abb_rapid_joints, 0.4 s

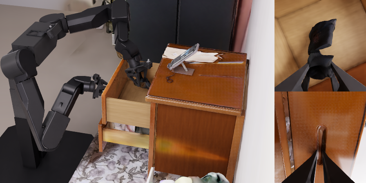R joints -26 18 54 -131 41 40 68, 492 -17 354, 97 22 -14, 14 3 99, 14. L joints 98 -28 -105 103 110 48 -46, 612 76 353, 37 -18 -91, -40 -91 1, 43. Torso joints 169. Base. Camera 1042 -1726 1509, -20 81 -55, 97 24 0
T_ROB_R: MoveAbsJ [-26.2,18.4,53.6,-131.2,40.7,39.5,68.1], vmax, fine, tool0;
T_ROB_R: g_MoveTo 13.6;
T_ROB_L: MoveAbsJ [98.4,-28.4,-105.0,103.2,109.9,47.6,-46.4], vmax, fine, tool0;
T_ROB_L: g_MoveTo 43.2;
Set_torso [168.6];
Set_base [0.0,0.0,0.0];

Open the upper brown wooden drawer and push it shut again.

T_ROB_R: g_MoveTo 26.0;
T_ROB_L: MoveAbsJ [96.8,-27.6,-105.4,102.6,109.4,48.5,-44.7], vmax, fine, tool0;
T_ROB_L: g_MoveTo 0.0;
